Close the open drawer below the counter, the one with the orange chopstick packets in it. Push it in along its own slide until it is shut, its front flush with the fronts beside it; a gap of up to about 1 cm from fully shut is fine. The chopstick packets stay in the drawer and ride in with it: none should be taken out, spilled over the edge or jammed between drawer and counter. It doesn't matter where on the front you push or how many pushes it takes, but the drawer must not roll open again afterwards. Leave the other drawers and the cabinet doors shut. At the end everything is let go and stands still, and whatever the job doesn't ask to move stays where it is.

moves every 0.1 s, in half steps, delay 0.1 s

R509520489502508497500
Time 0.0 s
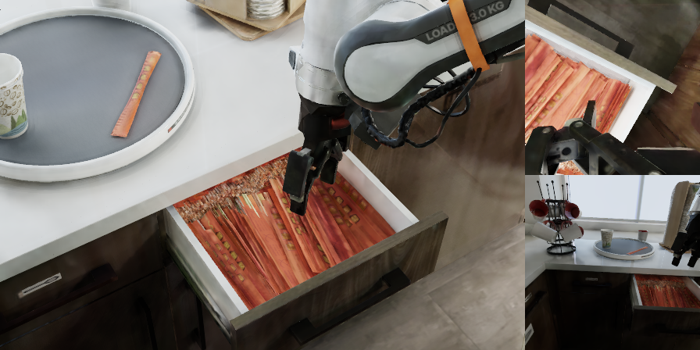C546 R520705433491598480450478416088e629592408

R518542480505514496500
R534578463510526492500
R548608448515536488500
R560628441517542485500
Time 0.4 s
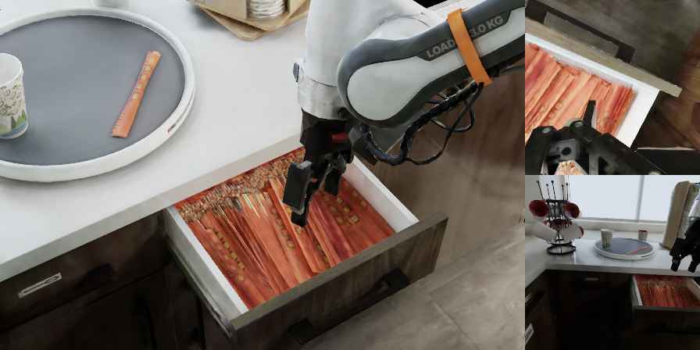C546 R523715428493598484439483423088e626593407

R564636439519546486500
R562638445519548486500
R560640449519548486500
R553642456517540489500
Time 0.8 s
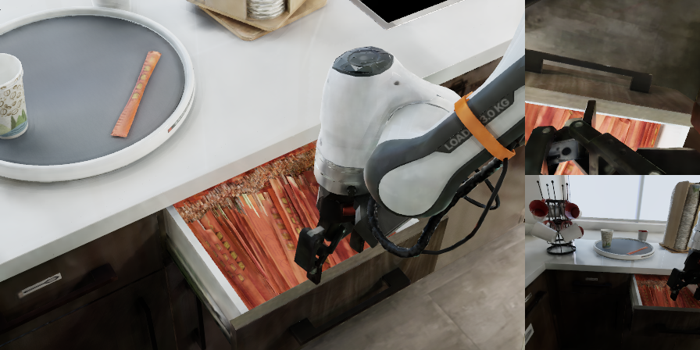C546 R532736418498600494422495437088e618594407

R547644461513534492500
R538640472508522496500
R529634478502514497500
R519618486499508497500
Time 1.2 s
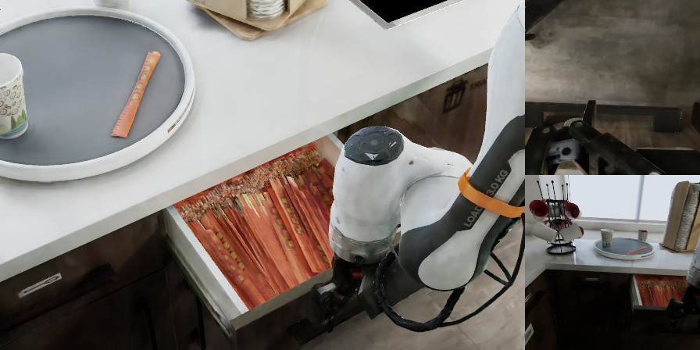C546 R537756413500600499416500445088e603598411

R512604493
R499584509
R487570516
R474550528
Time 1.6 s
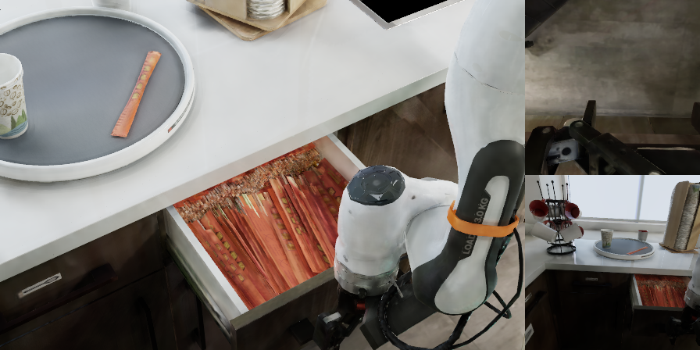C546 R538768414501600498415500447088e589604416

R468534539
R463518550502502504500
R462508559503500507500
R457504572503498509500
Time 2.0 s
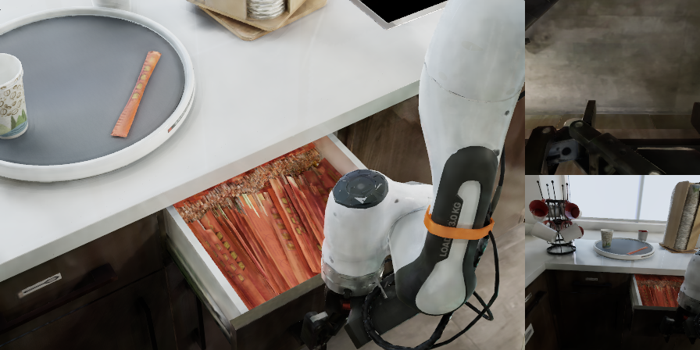C546 R533771419500600499415499448088e584607419

R453502586504498512500
R434500615506500516500
R421500639508500520500
R409498658510500521500
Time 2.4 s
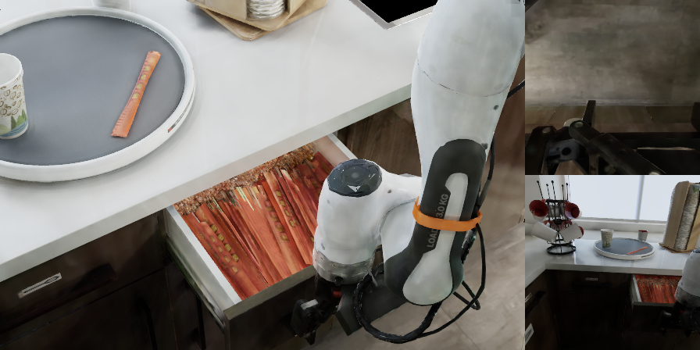C546 R528771427496600499415496447088e582609422

R405496667512500522500
R405494667513500520500
R406494665513500520500
R412494653514500519500
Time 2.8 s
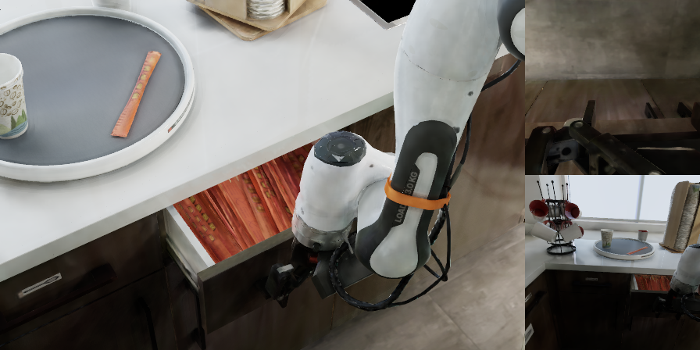C546 R515772448486599504416490447088e580614430

R418494643512500518500
R427496626512500515500
R434496615510500514500
R444496600508498510500
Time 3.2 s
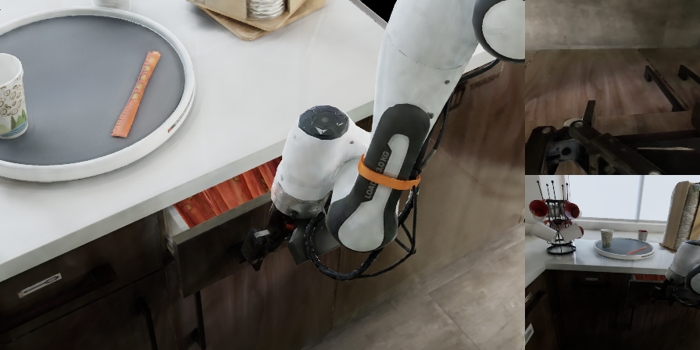C546 R506771462481598508416488448088e578618435

R450496587507498507500
R460496572505498503500
R468496560
R475496548
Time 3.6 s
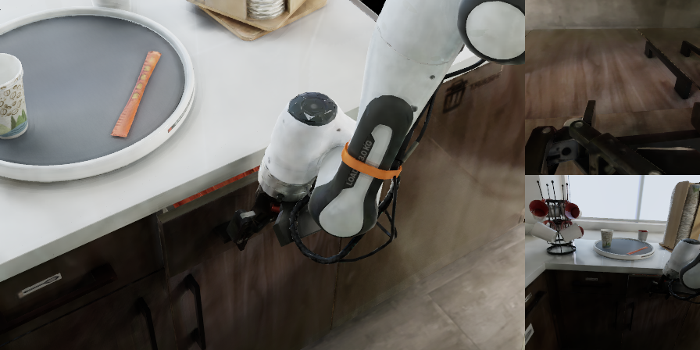C546 R500771472478597511416486447088e576621439

R482496538
R487496530
R492496523
R495496518
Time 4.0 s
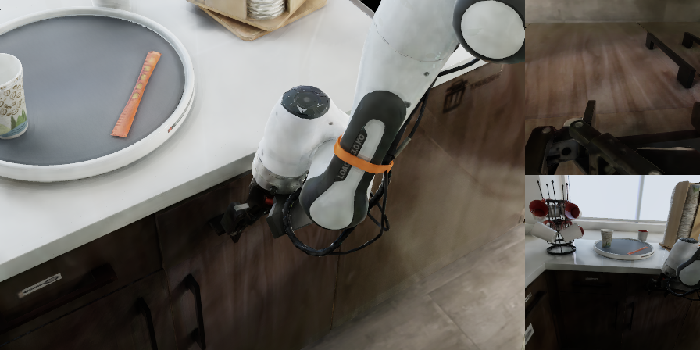C546 R499771475478597511416486447088e576622441

R496496517
R495496516
R496496514
R496496514
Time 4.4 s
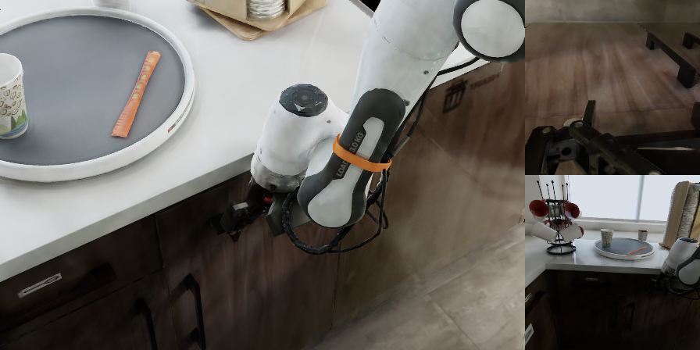C546 R498771475478597510417487446088e576622441

R497498512
R499498509
R501498506
R502496504
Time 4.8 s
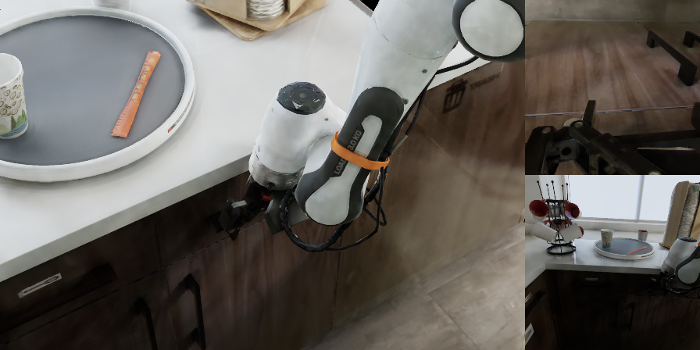C546 R498771476478597511417487446088e577622441

R502496504
R502496504
R502496504
R502496504
R502496504
R502496504
R502496504
R502496504
R520492477
R536488449
R549472429
R560458408
R555462412
R547470428
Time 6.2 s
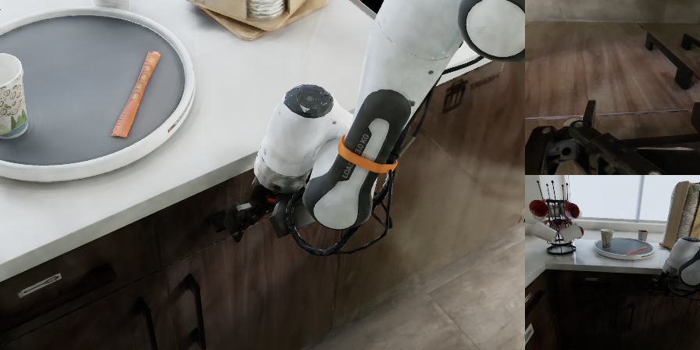C546 R501768471477597511417487445088e578620438

R541480448
R536490459
R531496463
R530498462
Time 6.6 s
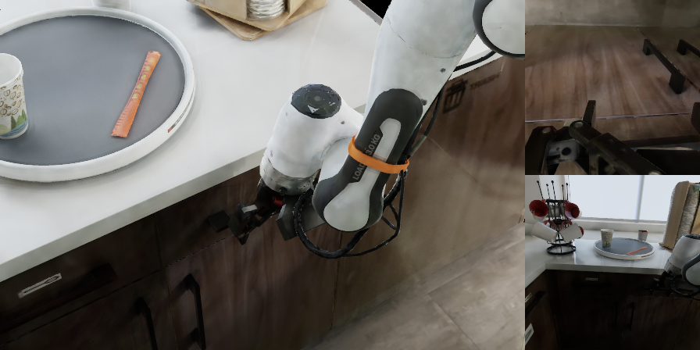C546 R503766469477597512417487446088e579616435

R526500464
R521500471
R514500485
R508500496
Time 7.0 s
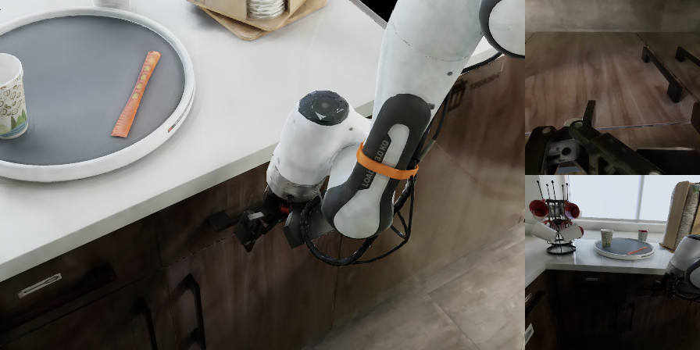C546 R506766464478597511417487446088e580615433

hold
R498502503
R496502502
R494502501
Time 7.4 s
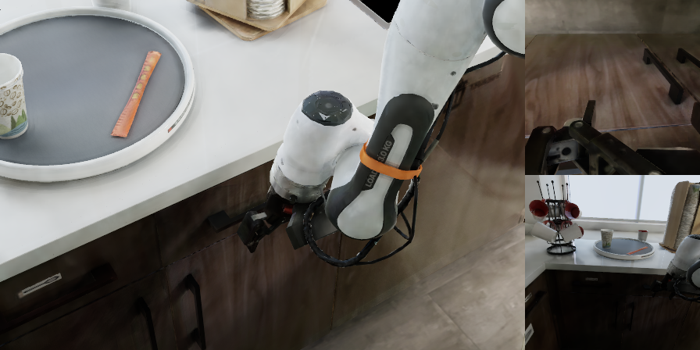C546 R506765464478597511416487447088e580614433

R494502501
R494502501
R494502501
R494502501
R494502501
R494502501
R497504501
R497504501
R498504499
R498504499
R498504499
R500506500
R500504500
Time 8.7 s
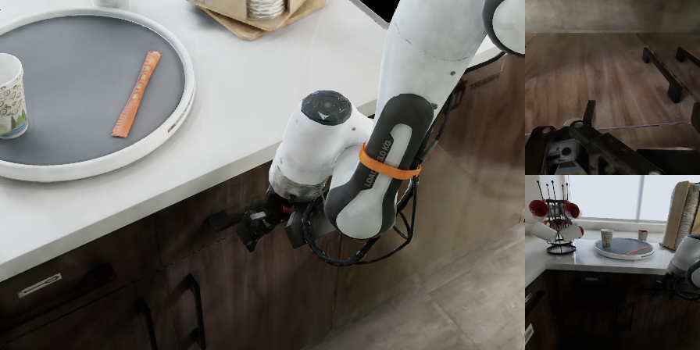C546 R506765464478597511416487447088e580614433

R500504500
hold
hold
hold
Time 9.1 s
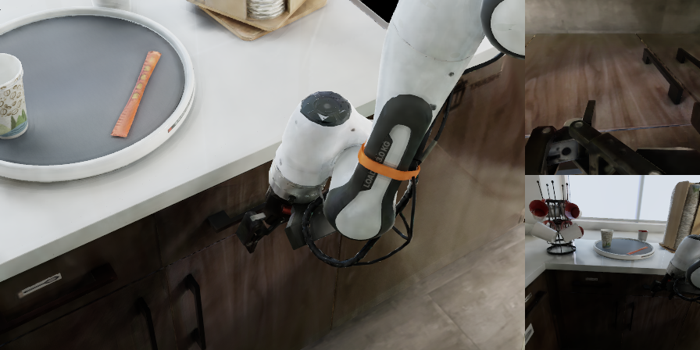C546 R506766464478597511417487446088e580615433

hold
hold
hold
hold
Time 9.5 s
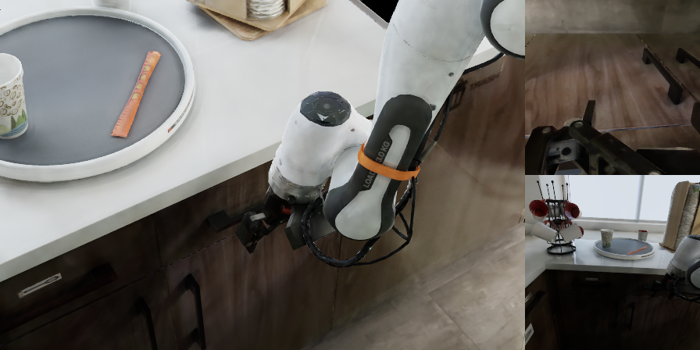C546 R506766464478597511417487446088e580615433

done
